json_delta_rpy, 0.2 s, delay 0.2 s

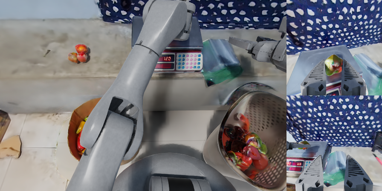R 719 -221 685, 85 11 -52, 12 -99 -2, 101. L 841 24 634, 75 -14 -65, -19 -98 0, 71. Base. Camera 237 140 1117, 46 3 -89, 6 -100 0

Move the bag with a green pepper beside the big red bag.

{"right": {"grip": 0.85}, "left": {"position": {"x": -1.6, "y": 27.5, "z": 2.2}, "rotation": {"roll": -0.2, "pitch": 0.1, "yaw": 0.7}, "grip": 0.53}}
